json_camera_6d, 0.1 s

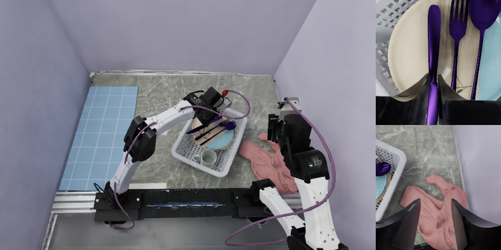R 339 8 760, 20 -50 84, 97 -3 -25, 46. L 98 -14 997, 40 16 90, 56 73 -38, 12. Camera 970, 2 -50 -86
{"right": {"position": [0.339, 0.008, 0.760], "rotation": [-0.148, -0.864, -0.482, 0.968, -0.026, -0.251], "gripper": 0.046}, "left": {"position": [0.098, -0.014, 0.997], "rotation": [0.724, -0.661, -0.198, 0.564, 0.733, -0.381], "gripper": 0.012}}

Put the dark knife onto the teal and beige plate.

{"right": {"position": [0.338, 0.008, 0.760], "rotation": [-0.148, -0.865, -0.480, 0.967, -0.026, -0.252], "gripper": 0.046}, "left": {"position": [0.107, -0.020, 1.001], "rotation": [0.704, -0.669, -0.239, 0.572, 0.733, -0.367], "gripper": 0.000}}
